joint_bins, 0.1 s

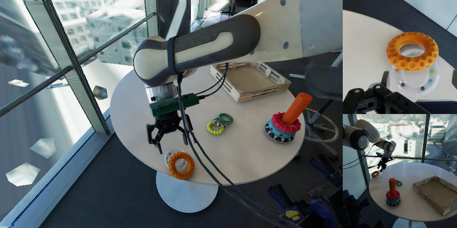R joints 18 68 14 -53 6 90 34, 543 352 55, -58 7 -81, 13 99 -1, 88. Camera 283 505 537, 61 -33 -72, -48 -88 0

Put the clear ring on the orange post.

128 129 128 126 128 131 128 254
